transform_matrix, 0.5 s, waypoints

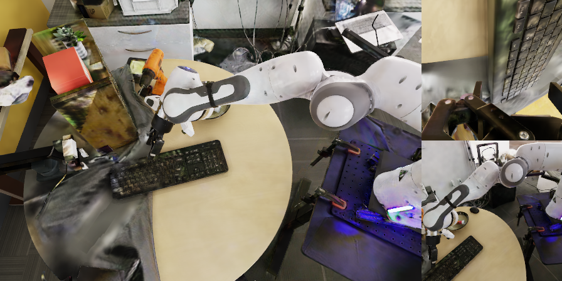R 810 212 74, 19 64 -74, -60 68 43, 85. Camera 431 450 915, 21 -41 -89, -89 -45 0
matrix: -0.777 -0.600 0.192 0.810 -0.363 0.675 0.642 0.212 -0.515 0.429 -0.742 0.074; gripper: 0.085

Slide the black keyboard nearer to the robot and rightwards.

matrix: -0.774 -0.602 0.196 0.810 -0.364 0.676 0.640 0.215 -0.518 0.424 -0.743 0.074
